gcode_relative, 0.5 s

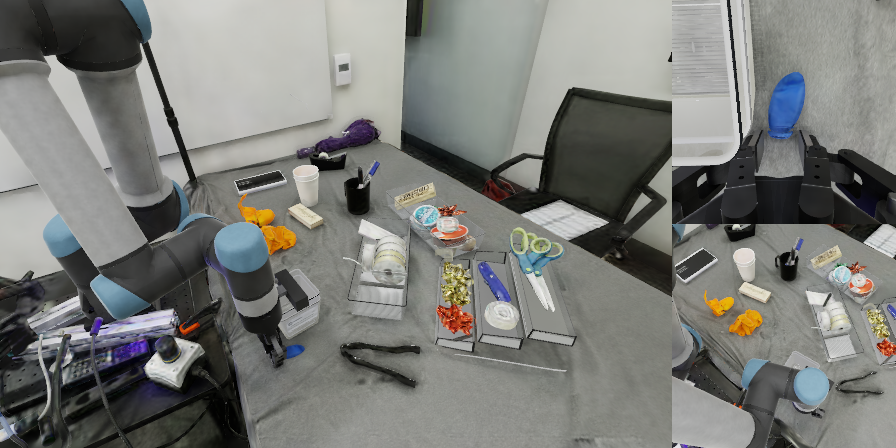R 276 -291 21, 0 0 -100, 11 -99 0, 33. Camera 245 -734 616, 33 75 -57, 89 -44 -7

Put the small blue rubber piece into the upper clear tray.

G91 G1 X0.2 Y-0.2 Z0.2 A0.1 B0.0 C0.5 S31.6
